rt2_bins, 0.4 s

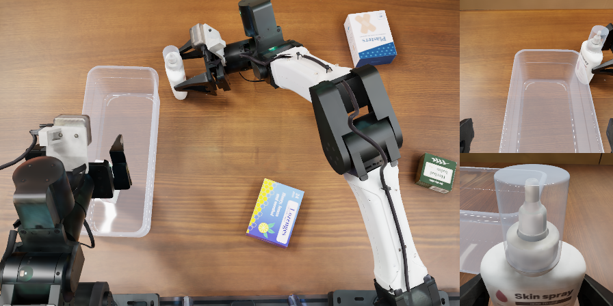R 449 119 66, -13 97 -22, 99 13 -2, 62. L 256 245 202, 86 -2 -50, -2 -100 0, 95. Camera 6 38 904, 31 -2 -95, -2 -100 1

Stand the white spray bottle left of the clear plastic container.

0 103 112 128 126 129 141 104 128 128 128 128 128 128 1
